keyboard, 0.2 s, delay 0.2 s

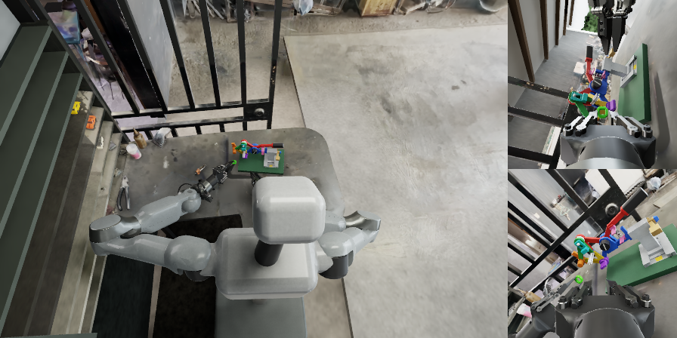R -4 1150 623, -41 34 85, 74 66 10, 26. L -105 1170 689, 64 14 75, 14 95 -29, 22. Camera 1283, 0 87 49, 100 0 0

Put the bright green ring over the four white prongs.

L> d19 r6 s1 i7 e2 j1 x11
